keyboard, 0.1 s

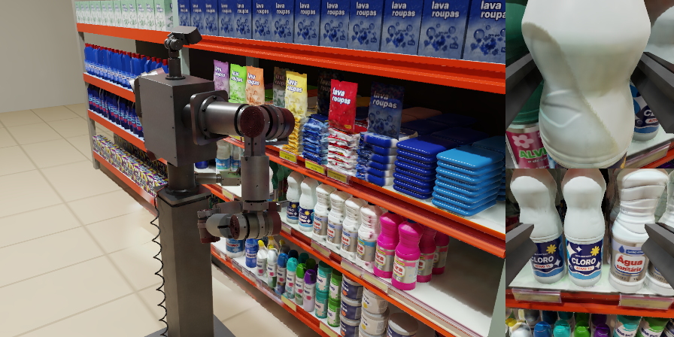R 107 701 1575, 75 14 65, 65 1 -76, 76. L 54 717 1832, 97 10 23, 23 0 -97, 65. Camera 892, 0 34 94, 100 0 0

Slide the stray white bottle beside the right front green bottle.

L> d1 s1 x40
